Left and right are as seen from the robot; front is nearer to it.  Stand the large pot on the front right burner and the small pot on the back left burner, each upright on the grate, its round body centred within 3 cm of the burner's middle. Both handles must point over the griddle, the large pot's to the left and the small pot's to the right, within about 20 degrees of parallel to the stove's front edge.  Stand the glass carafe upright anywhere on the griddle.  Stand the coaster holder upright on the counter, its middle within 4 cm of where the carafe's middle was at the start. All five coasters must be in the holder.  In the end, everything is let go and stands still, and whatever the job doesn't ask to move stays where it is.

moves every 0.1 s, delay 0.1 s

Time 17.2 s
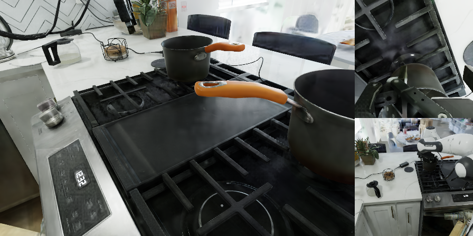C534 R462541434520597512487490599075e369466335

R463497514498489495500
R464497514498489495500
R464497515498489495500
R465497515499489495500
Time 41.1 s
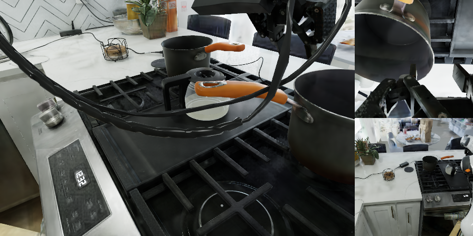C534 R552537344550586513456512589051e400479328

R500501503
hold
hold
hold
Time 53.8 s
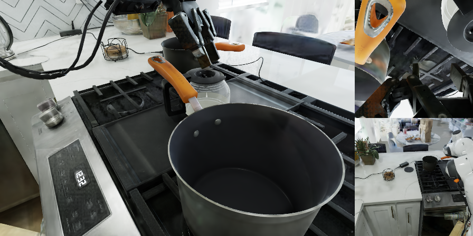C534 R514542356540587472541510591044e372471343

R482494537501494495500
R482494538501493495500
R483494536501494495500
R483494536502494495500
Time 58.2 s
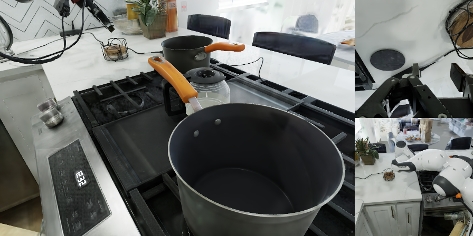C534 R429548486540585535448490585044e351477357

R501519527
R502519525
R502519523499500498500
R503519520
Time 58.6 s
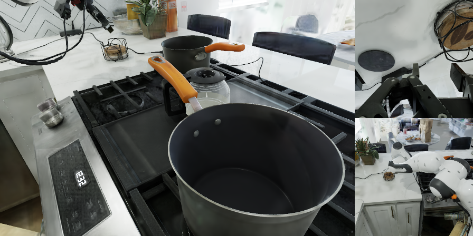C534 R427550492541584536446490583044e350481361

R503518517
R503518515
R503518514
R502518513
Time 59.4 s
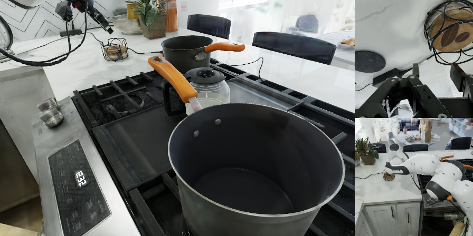C534 R425552497541584537444491583044e350485365

R505515506
R505515505
R505513505
R504510504
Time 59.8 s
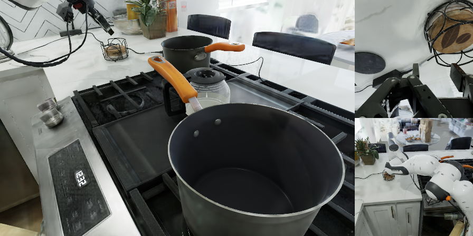C534 R425554498541584536445491583044e350487366

R503505503
hold
R501497499
R500496498
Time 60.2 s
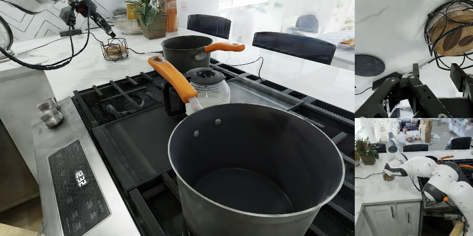C534 R426557499542584535446492584044e351489368

R500497497
R499498497
R498499497
R498500497
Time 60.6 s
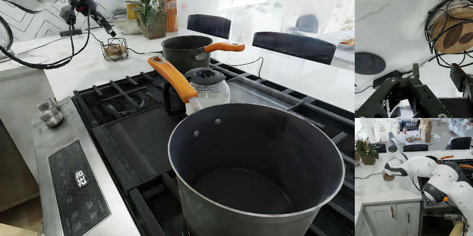C534 R427556499542584535446492584044e351489368

R497500498
R497500498
R498500497
R498500497
R499500497
R499500497
R499500497
R499500498
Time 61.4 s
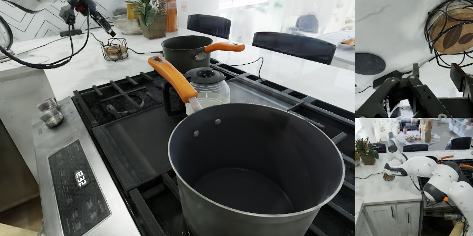C534 R426556499542584535446492584044e350489368

hold
hold
hold
hold
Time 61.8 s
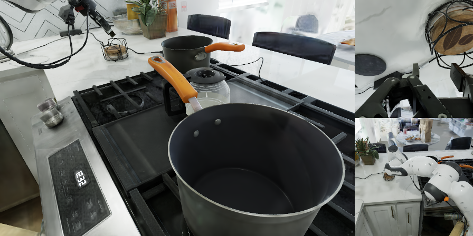C534 R426556498542584535446492584044e350489368

hold
R504507504
R508513507
R511520510
R514526514501499500500
R515530518
R516530521502497499500
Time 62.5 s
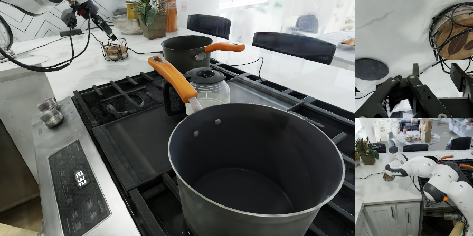C534 R427560498541585533447492585044e351490369

R516528523502497498500
R515526523502497498500
R513520522502497498500
R511515520502497499500
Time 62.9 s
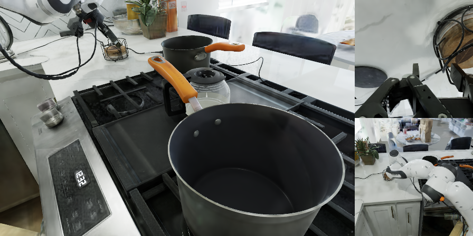C534 R430568500541585534447492585044e353494372

R509510518502497499500
R508507516502497499500
R506505515502497499500
R505505514502497499500
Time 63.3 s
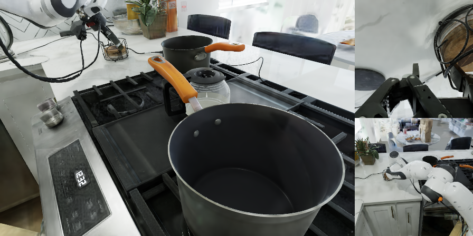C534 R432570501542584534447492585044e354497373

R505505513501497499460
R505505513501497499460
R506505513501498499460
R506505512501498499468
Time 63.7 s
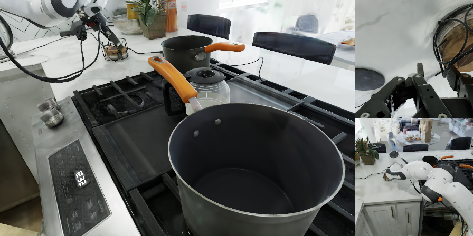C534 R432571502542584534447492584028e354498373

R505504511501498499476
R504503508501498499485
R503501504501499500493
R501501502
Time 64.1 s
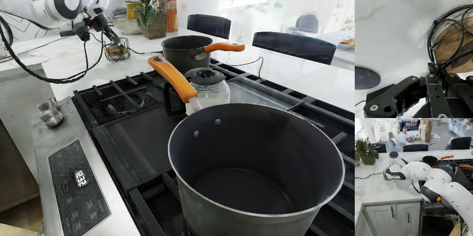C534 R433571504542584535445492583004e356500375

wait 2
R498500500
R498500500
R498500500
R498500500
R498495500
R498489499
R498475499
R498461499
R499461498
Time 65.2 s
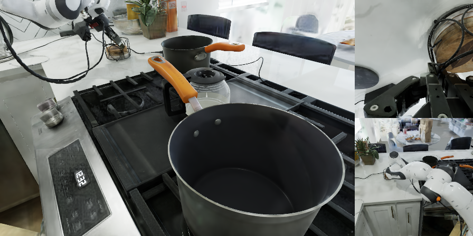C534 R433571505541583537445491583004e356500375

R500466496
R502475493
R503482492
R503485492
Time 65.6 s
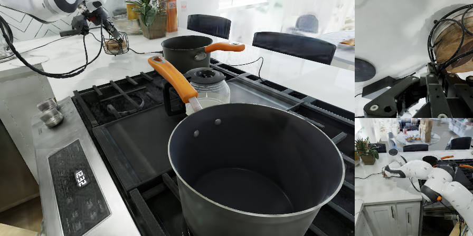C534 R432565507541583538445490583004e357499374

R502485492
R502485493
R501488495
R500493497
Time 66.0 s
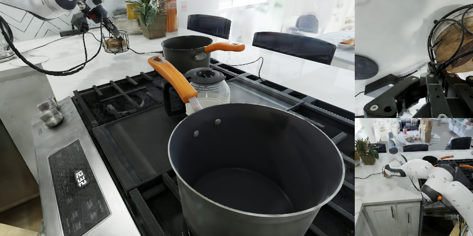C534 R433563505541584537445490583004e357498374

R499498498
R500502499
R500503499
R500503499
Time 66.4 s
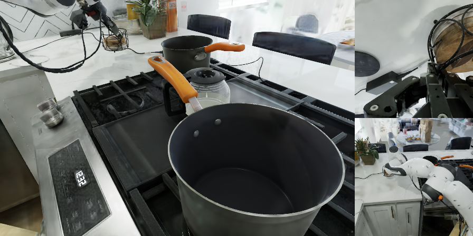C534 R433561505541584536445491583004e357497373

R500503500
R501503500
hold
hold
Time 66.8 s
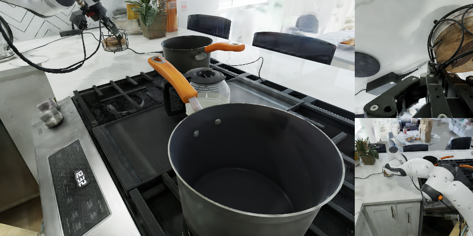C534 R433562505541584536445491583004e357497373

hold
hold
hold
hold
R492499502
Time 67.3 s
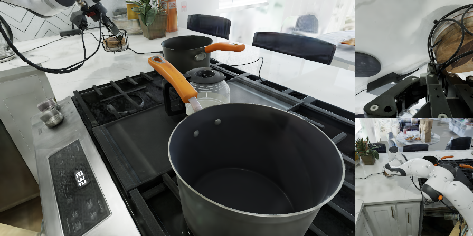C534 R433562504541584536445492583004e356497373

R485497502501499499496
R473495503500495499496
R463493502500492500496
R458491500500489501496
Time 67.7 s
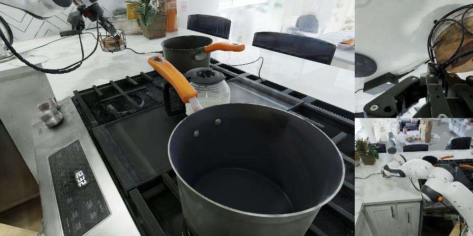C534 R428562506542583537443492582004e354496373

R456488497500488502496
R455487494499486502496
R454487493499485502496
R453487493499484502496
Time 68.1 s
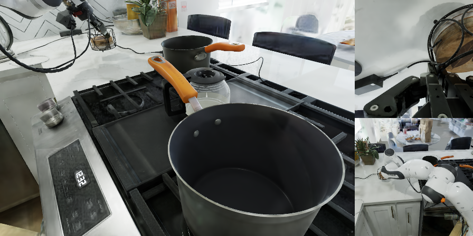C534 R417559508539583541436492576004e350493371

R452487494499484502496
R452489494499484502496
R452490494499484502496
R453493494499484502496
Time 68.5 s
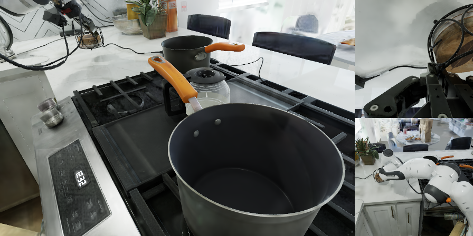C534 R404557508533583545427492567004e347488367

R453496494499483502496
R454500494499483501496
R454503494500484501496
R457509494500486501496
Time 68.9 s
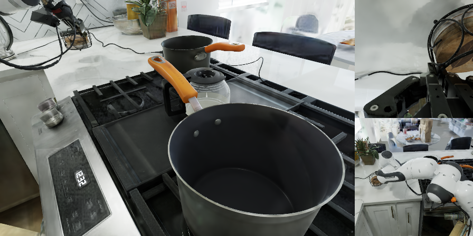C534 R391557509526583549418492557004e345485364

R461513494500489501496
R473510494500492501496
R482512494500494501496
R490512495500496501496
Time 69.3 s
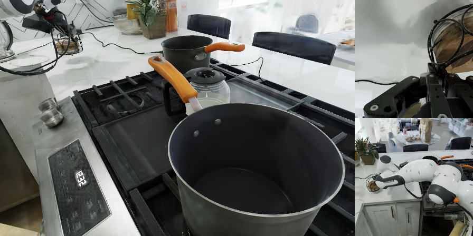C534 R380562509521583551414492550004e343484363

R494511495500496501496
R495511497500497500496
R496510499500497500496
R497509500500497500496
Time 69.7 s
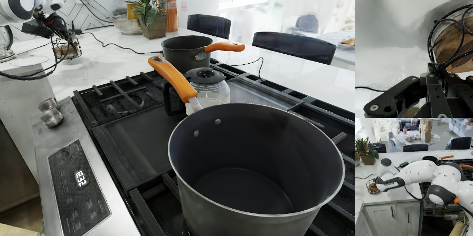C534 R379567507521584551413492549004e343484363

R497507501
R497506502
R498506502
R498505502
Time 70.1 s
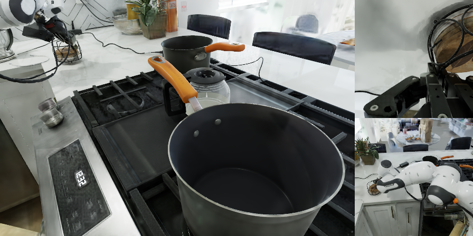C534 R378570507521584550413493549004e343485364

R498504502
R498504502
R498502502501498501530
R498501501501498501530
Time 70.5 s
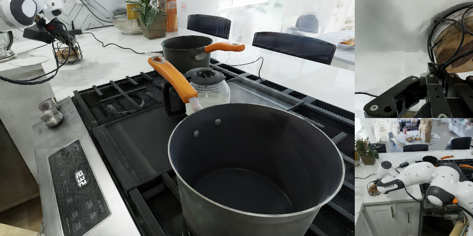C534 R378571507521584551413493549005e343485364

R498501501500498501528
R498503499499498501520
R498504499499498502511
R498504499
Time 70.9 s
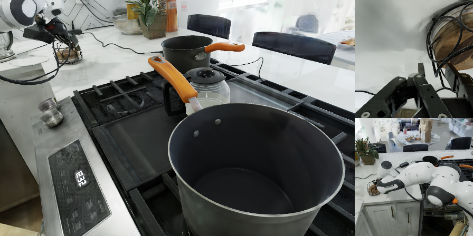C534 R378570508521583552413492548033e343485364

R499504499
R500502499
hold
hold
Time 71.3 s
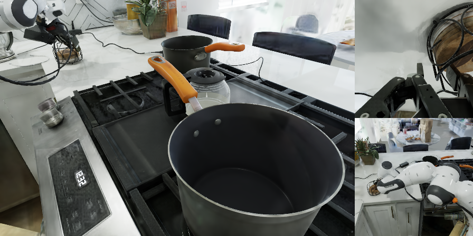C534 R378572508520584551412492547034e343485365

R498499500
R498498500
hold
hold
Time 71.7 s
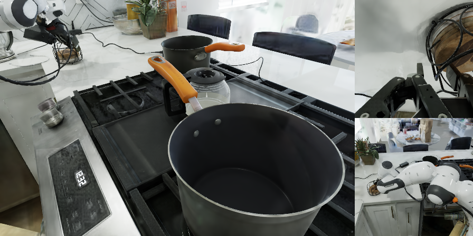C534 R378571508519584552412491547034e344485365

hold
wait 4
R499493495
R498485492
R496472486
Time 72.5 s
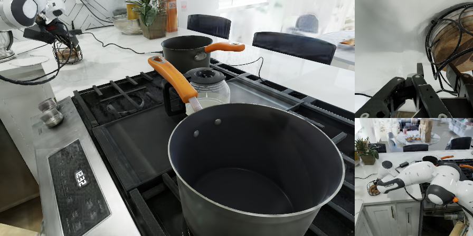C534 R378571508519584551412491547034e344484364

R494463481
R493456476499500499525
R493453473499500498525
R495451473499500498540
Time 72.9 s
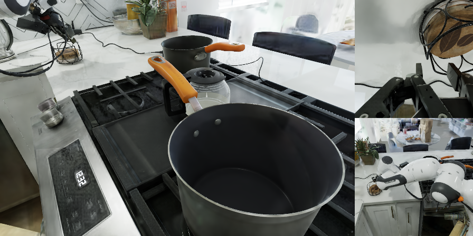C534 R376560505517583552412490546040e344480359

R496452474499501498540
R499468480499502499532
R501485485499503499524
R502499490499503498516
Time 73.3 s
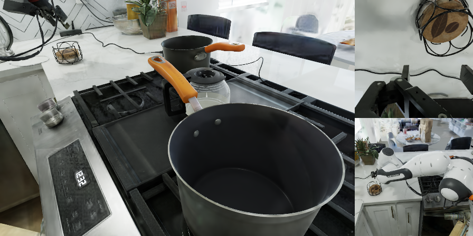C534 R374545501516584552411490544073e344473352

R503506493500503498508
R503506495500503498500
R503504497500503498500
R503501499501503498500
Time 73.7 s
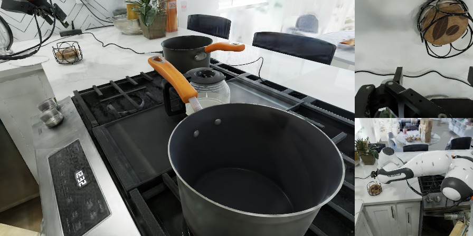C534 R374545499517584551411491545085e344472350

hold
hold
hold
hold
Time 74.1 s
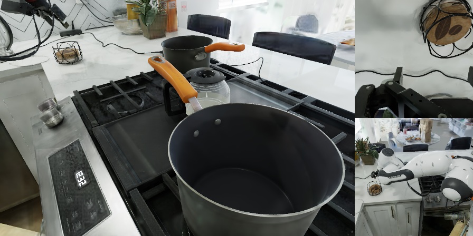C534 R374546498519584551412492547085e344472350

hold
hold
hold
hold
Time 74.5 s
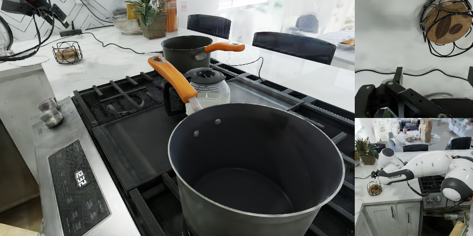C534 R375545499520584551412492547085e344472350

hold
hold
hold
hold
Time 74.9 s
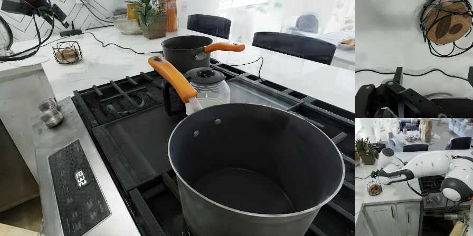C534 R375545499520584551412492547085e344472350

hold
hold
hold
hold
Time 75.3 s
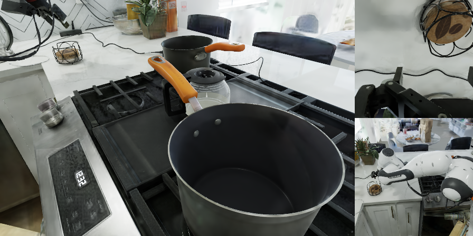C534 R375545499520584551412492547085e344472350

hold
hold
hold
hold
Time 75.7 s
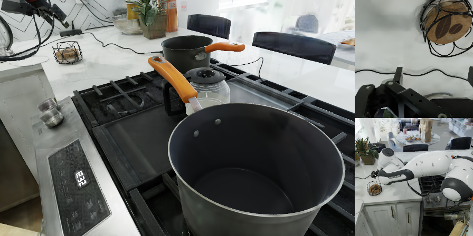C534 R375545499520584551412492547085e344472350

done
